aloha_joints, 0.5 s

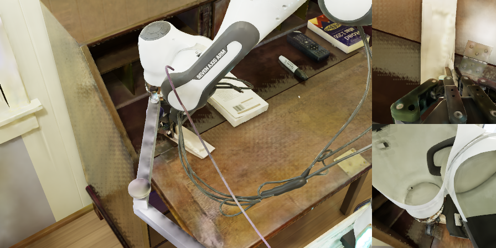R joints 18 26 10 -118 -18 142 24, 518 259 29, 3 -10 -99, -31 95 -10, 9. Camera -197 674 906, 59 -38 -72, -55 -84 0
[0.314, 0.454, 0.171, -2.066, -0.309, 2.473, 0.421, 0.10]

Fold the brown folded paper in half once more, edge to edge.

[0.313, 0.446, 0.172, -2.074, -0.307, 2.471, 0.419, 0.00]
